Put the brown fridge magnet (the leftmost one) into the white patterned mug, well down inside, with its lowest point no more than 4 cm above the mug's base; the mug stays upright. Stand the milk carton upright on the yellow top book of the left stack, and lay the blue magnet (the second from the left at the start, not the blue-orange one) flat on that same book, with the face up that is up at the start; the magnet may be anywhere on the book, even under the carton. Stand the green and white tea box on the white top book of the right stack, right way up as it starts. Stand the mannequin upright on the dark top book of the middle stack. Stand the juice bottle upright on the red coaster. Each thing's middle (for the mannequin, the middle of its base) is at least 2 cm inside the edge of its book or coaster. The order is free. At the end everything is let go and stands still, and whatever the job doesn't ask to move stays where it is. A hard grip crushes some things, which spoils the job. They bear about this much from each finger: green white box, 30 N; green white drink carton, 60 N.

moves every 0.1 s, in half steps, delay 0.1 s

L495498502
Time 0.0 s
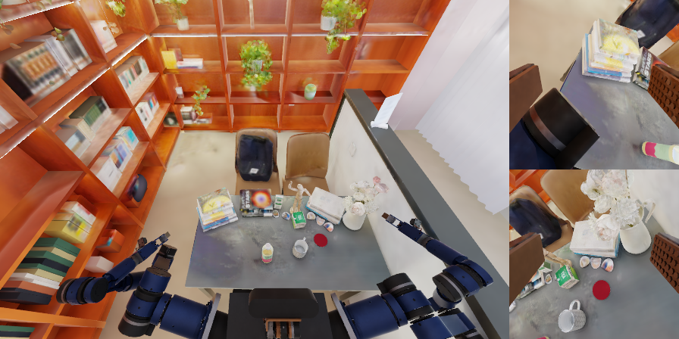C549 R636697350499562578584543466076 L387715340508568573584456532076

L483490507502498505500
L470478512504496511500
L458470518504496515500
L451458523506498520500
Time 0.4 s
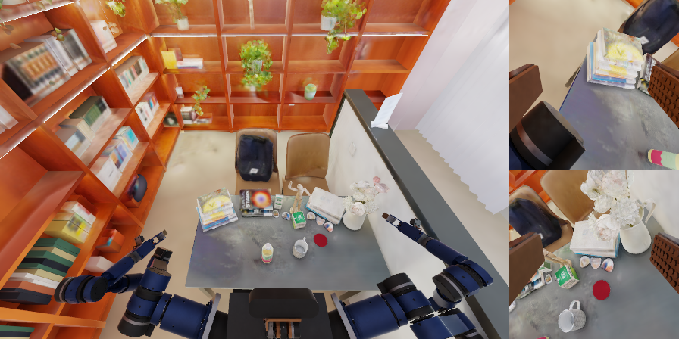C549 R636697350499562578584543466076 L382712342502567574586460533076

L451448528507500523500
L458440533508502526500
L473434538506506529500
L493432546504510529500
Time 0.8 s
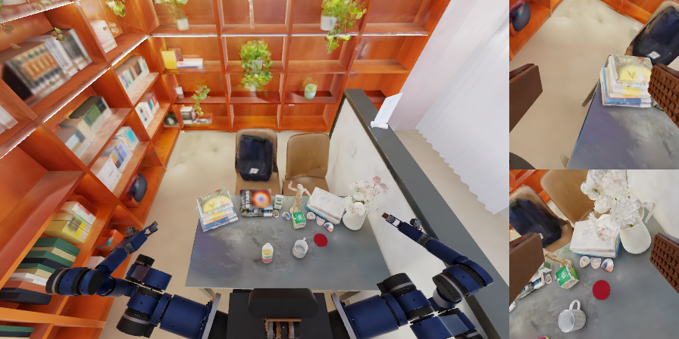C549 R636697350499562578584543466076 L373700349491561578592475530076

L516438554500516529500
L544450561497522525500
L571468565492526521500
L595490566488530516500
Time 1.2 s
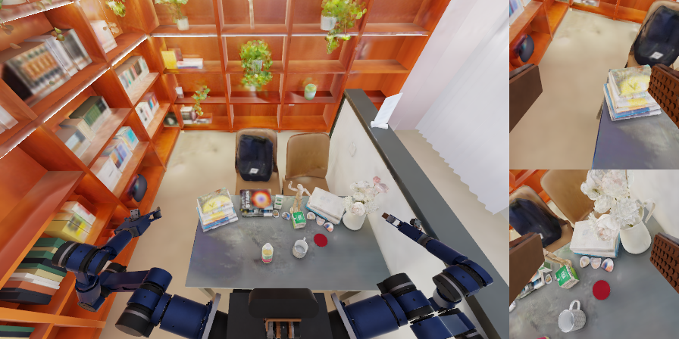C549 R636697350499562578584543466076 L382686363492559580599495514076

L615514565483532512500
L630536558480532506500
L639558547476532499500
L641574535474528494500
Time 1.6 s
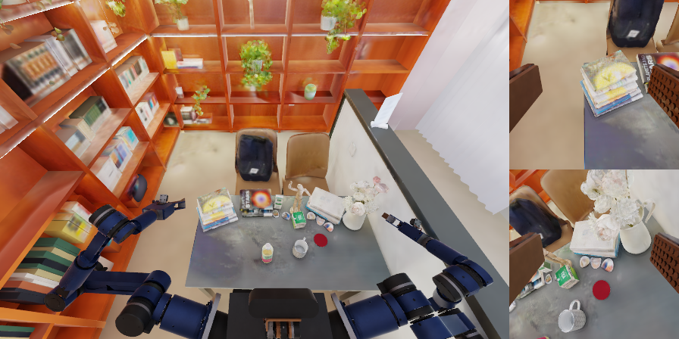C549 R636697350499562578584543466076 L406690375506567574600500492076

L636586521471524491500
L629590509472522489500
L618586499473518487500
L601576493475514488500
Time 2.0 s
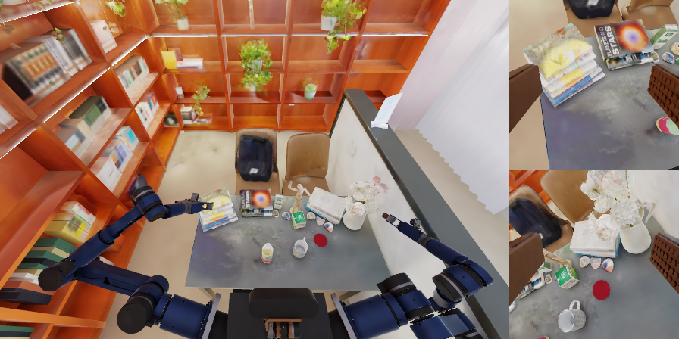C549 R636697350499562578584543466076 L438710378526579555596487473076

L580564490478510490500
L557546492484506492500
L531526495491502496500
L512510499
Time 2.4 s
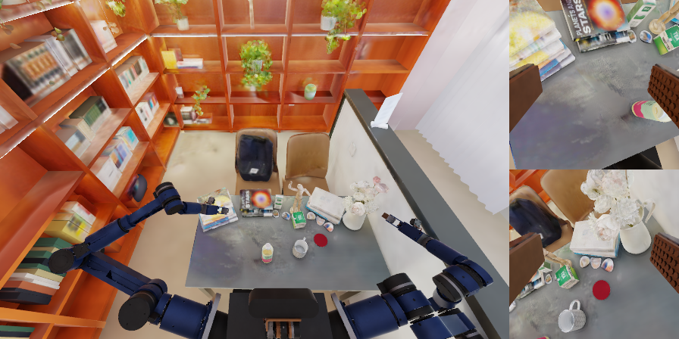C549 R636697350499562578584543466076 L450719376533583544593479470076

hold
hold
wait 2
L501500507
L502502523502496501500
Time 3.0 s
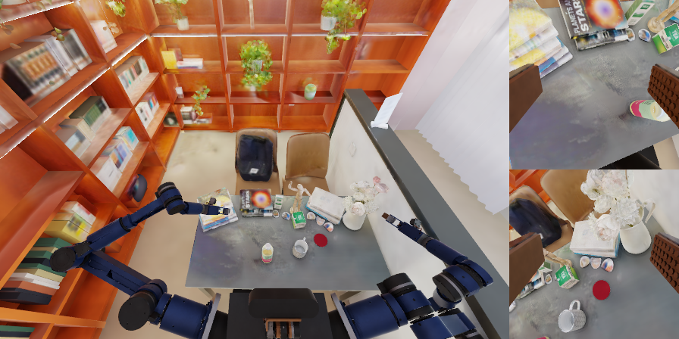C549 R636697350499562578584543466076 L451720376533584544593478470076

L503508544505494504500
L509514564506494505500
L515520580508492506500
L520528592509490509500
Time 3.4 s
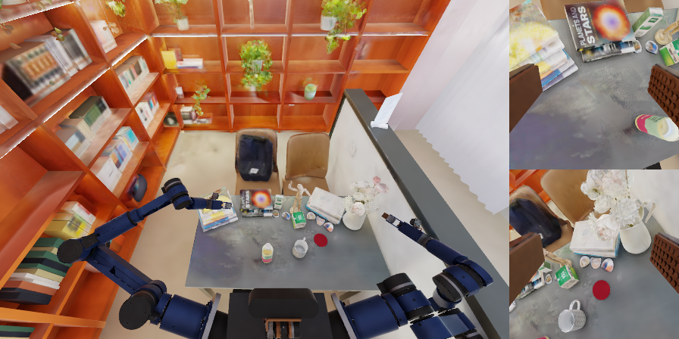C549 R636697350499562578584543466076 L452722388529583548595482474076

L531534602511492510500
L542542607514494509500
L553552607516494508500
L565560605516494508500
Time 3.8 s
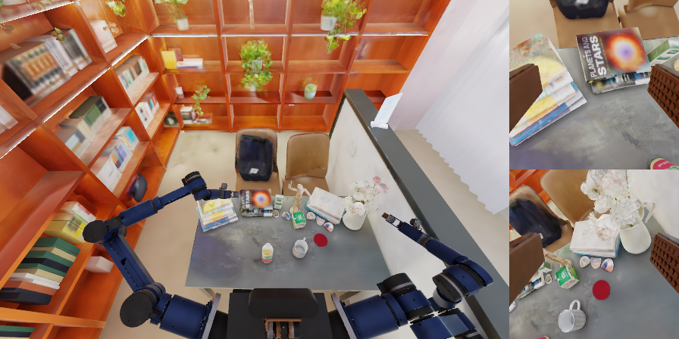C549 R636697350499562578584543466076 L459729410521579558597490479076

L578570595516498508500
L592578582517500506500
L601584567517502506500
L611590551515504505500
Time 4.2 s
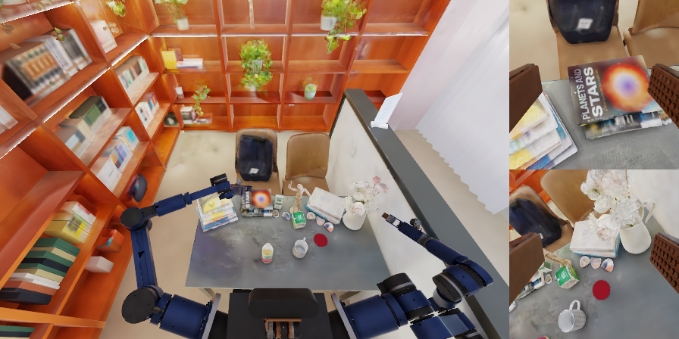C549 R636697350499562578584543466076 L476743431515571569598497481076

L615592533514506502500
L617592514513508500500
L616590498512510499500
L612584483512510499500
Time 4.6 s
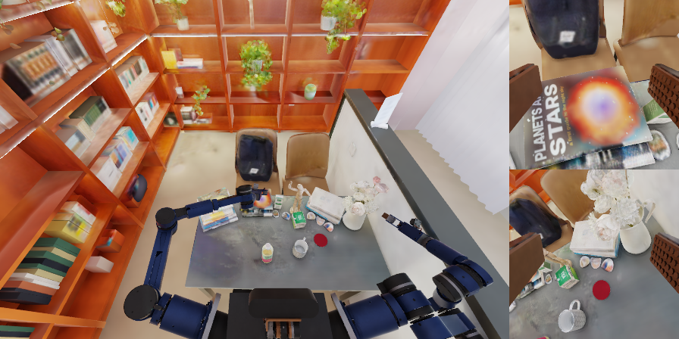C549 R636697350499562578584543466076 L500761438518562576597500477076

L604576473510510498500
L596568466507512499500
L582558464505510498500
L566546465504506497500
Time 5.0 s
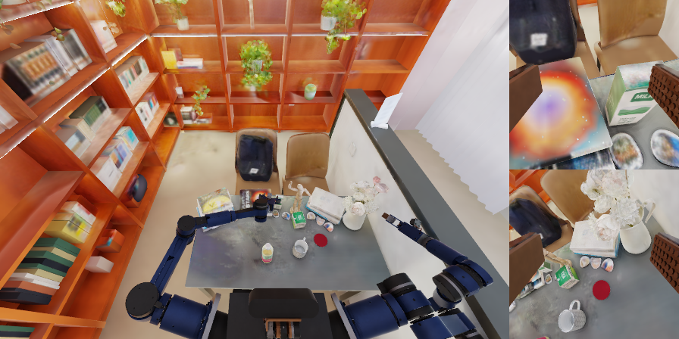C549 R636697350499562578584543466076 L521775433525556579595501469076

L548532474504504497500
L528518484
L510508494
hold
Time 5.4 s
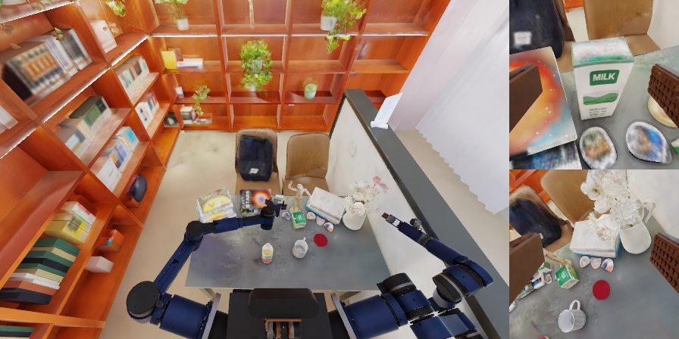C549 R636697350499562578584543466076 L529781429528554579594500467076

hold
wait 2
L504506506500498500500
L506512514500492500500
L510514516500492500500
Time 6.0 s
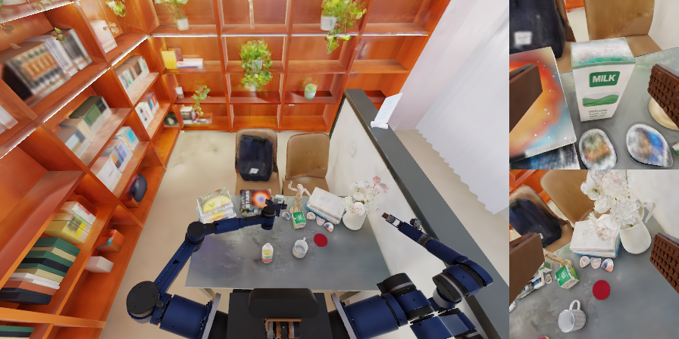C549 R636697350499562578584543466076 L529782430526554580595500469076

L513514515500494500500
L508514515
L507514512
L505510513
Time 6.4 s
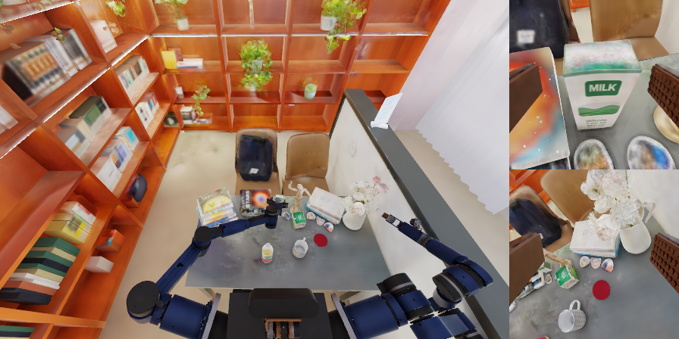C549 R636697350499562578584543466076 L531785434523554581596500472076

L506510512
L504508511
L503508508
L502504505500500500493
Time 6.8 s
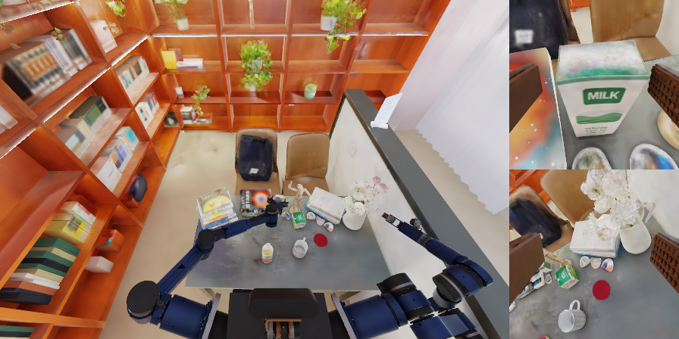C549 R636697350499562578584543466076 L532787437523554581596500472076

L500502500500500500493
L501500498500500500487
L499500502500500500487
L500500500500500500487
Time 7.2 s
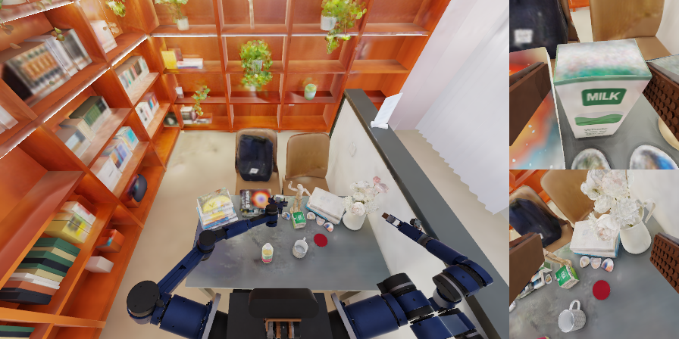C549 R636697350499562578584543466076 L532787437523554581596500472063

L500498500500500500487
L500500500500500500487
L500500500500500500487
L500500500500500500493
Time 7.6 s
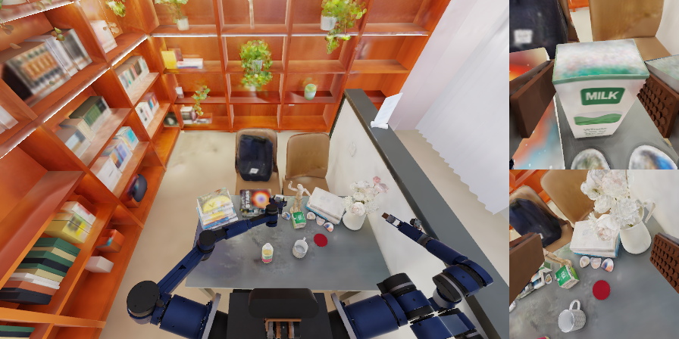C549 R636697350499562578584543466076 L532787437523554581596500472056

L500500500500500500493
L500486500500500500493
L498472499
L496450485
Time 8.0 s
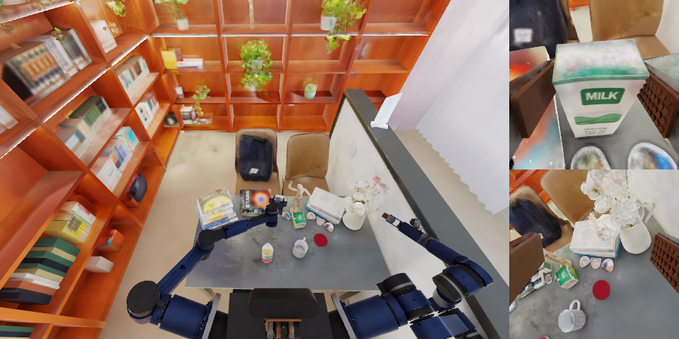C549 R636697350499562578584543466076 L532785436523555580596500472056

L492432474
L490412466
L486400460
L486396460
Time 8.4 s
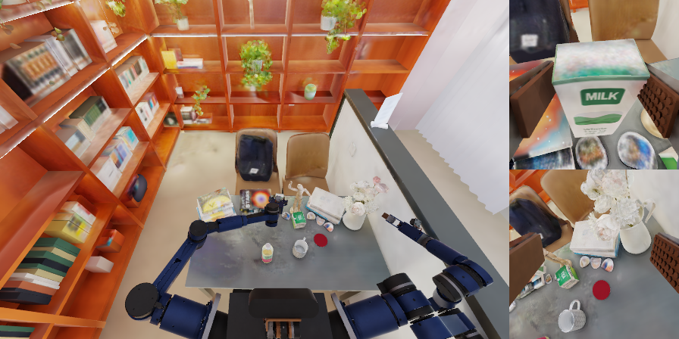C549 R636697350499562578584543466076 L531771429523555580596500472056

L486398460
L491418467
L493436477
L496466489
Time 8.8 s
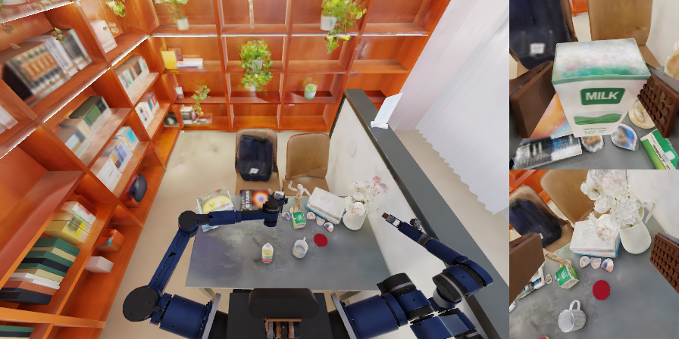C549 R636697350499562578584543466076 L528753421523555580596500472056

L498488499
hold
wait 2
L469502514500492500490
L383510550496470500490
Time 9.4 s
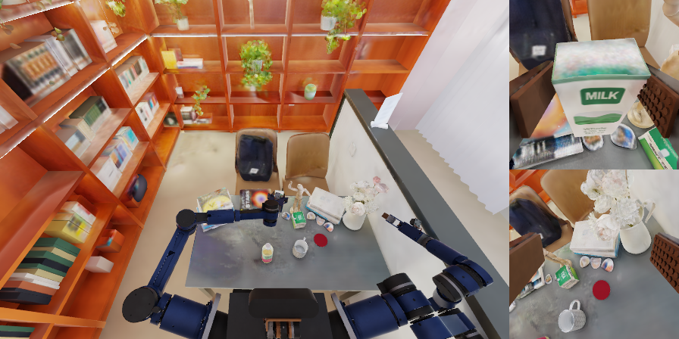C549 R636697350499562578584543466076 L527750420523554581596500473056

L277518581494442499490
L190522586495422497490
L140522560496412498490
L283512526499450502490
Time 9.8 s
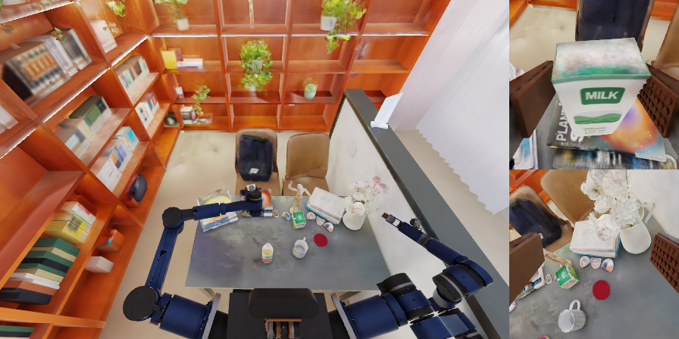C549 R636697350499562578584543466076 L475754435485557581598498520056

L292508499501452503490
L220506474503430504490
L229500463504434506490
L340498467503462504490
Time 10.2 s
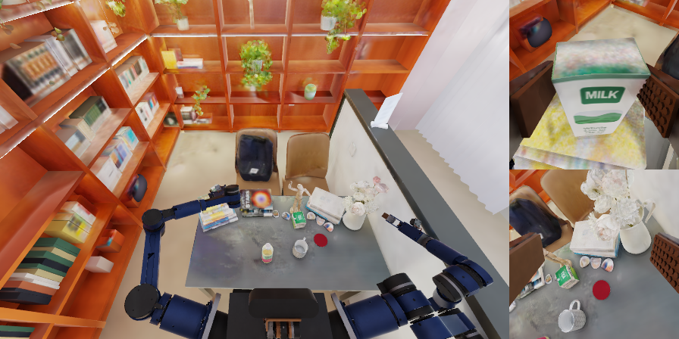C549 R636697350499562578584543466076 L421755433449556566579500561056

L442498487501486503490
L488500497
hold
hold
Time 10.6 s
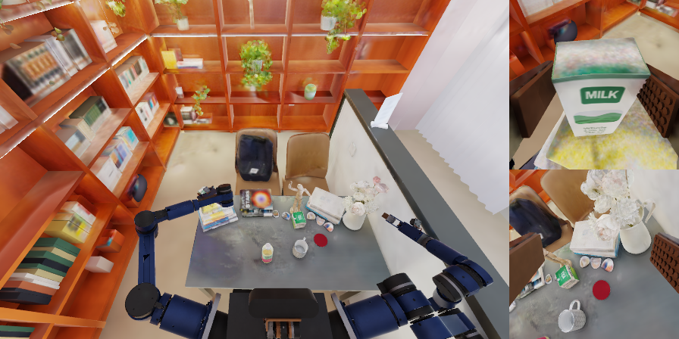C549 R636697350499562578584543466076 L408755430441554560572501569056

hold
L500512500
L500522500
L500520500
L500512500
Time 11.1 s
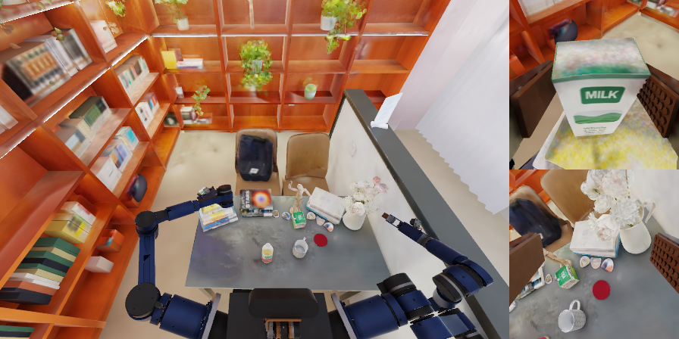C549 R636697350499562578584543466076 L407758430441554560572501570056

L500506500500500500520
L500502500500500500520
L500500500500500500516
hold
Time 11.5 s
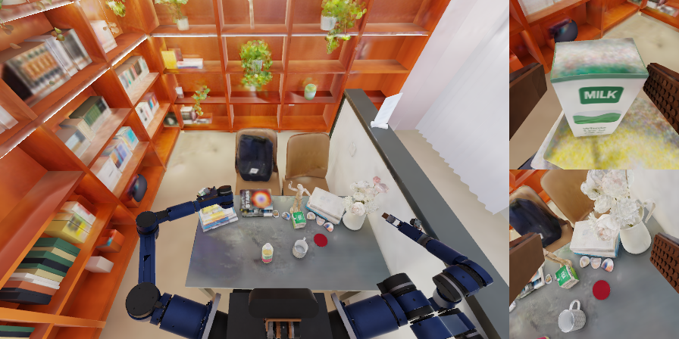C549 R636697350499562578584543466076 L407758430441554560572501570073

hold
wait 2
L508488493
L514476485
L524462478
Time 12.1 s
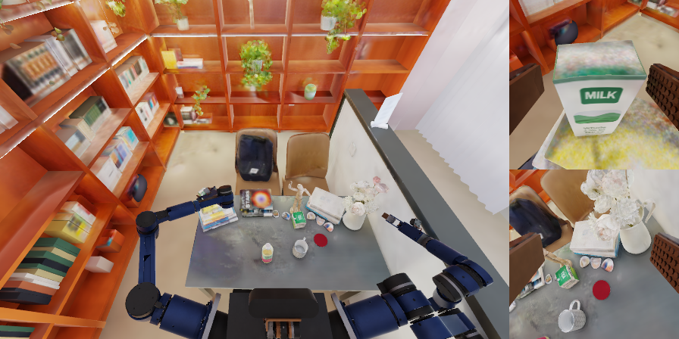C549 R636697350499562578584543466076 L408757430441554560572501570074

L527456475
L524460478501500498493
L520466481501500498493
L511480490500500500495
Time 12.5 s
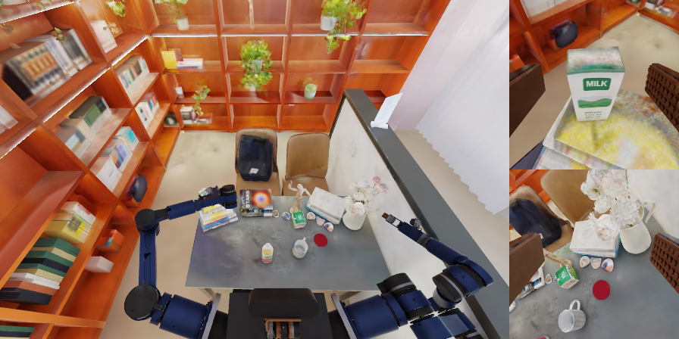C549 R636697350499562578584543466076 L413749424441554560572500570071

L503494499
hold
hold
L509502504500504500500
L535510519498512499500
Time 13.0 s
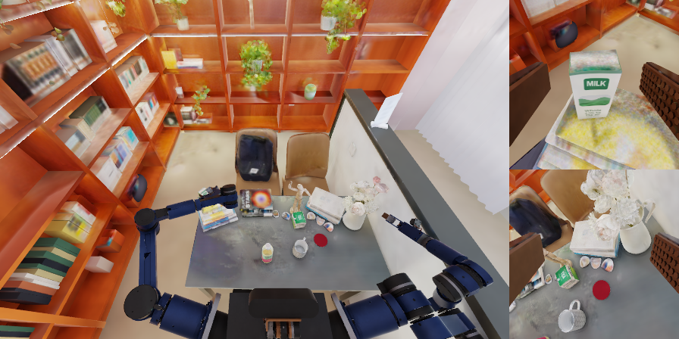C549 R636697350499562578584543466076 L414747424442554561572500569067

L571520537497522496500
L607528549500532496500
L639534553500542496500
L668540552497550496500
